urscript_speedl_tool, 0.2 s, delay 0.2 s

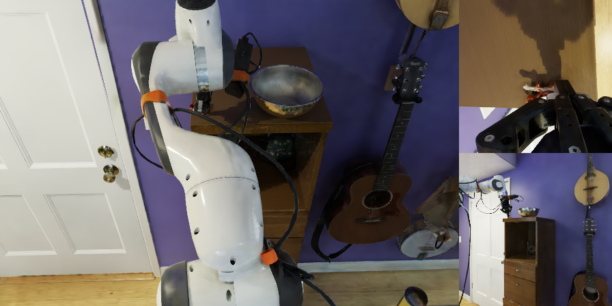R -61 571 792, -1 94 34, -15 34 -93, 2. Camera 1199, 0 68 74, 100 0 0

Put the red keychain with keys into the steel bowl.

speedl(in_tool([-0.014, -0.079, -0.181, 0.44, -0.12, 0.25]), a=5)
rq_move(255)
